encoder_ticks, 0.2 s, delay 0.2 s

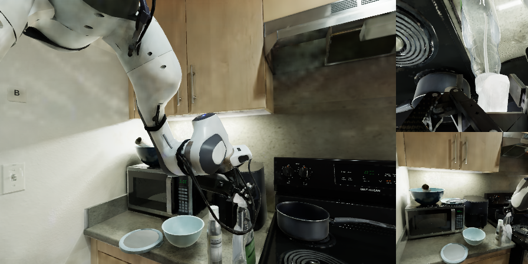R joints -1 24 -14 -122 -1 178 14, 674 -187 231, 48 -21 -85, 40 92 0, 58. Camera 2 -309 472, 92 39 1, 39 -92 -2
2037,2326,1887,656,2039,4074,2205,58

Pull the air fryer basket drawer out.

2040,2323,1884,658,2039,4068,2207,58
